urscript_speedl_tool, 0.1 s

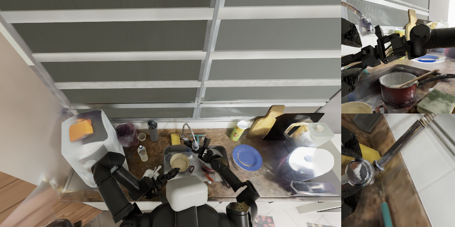R 123 1194 664, -55 38 74, 77 58 27, 50. L 37 1089 373, 81 23 55, -19 97 -13, 35. Camera 1378, -1 77 63, 100 2 0

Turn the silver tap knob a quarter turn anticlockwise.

speedl(in_tool([0.000, 0.000, 0.000, -0.01, 0.02, -0.95]), a=5) # right
rq_move(173) # right
speedl(in_tool([0.000, 0.000, 0.000, 0.00, 0.00, 0.00]), a=5) # left
rq_move(155) # left
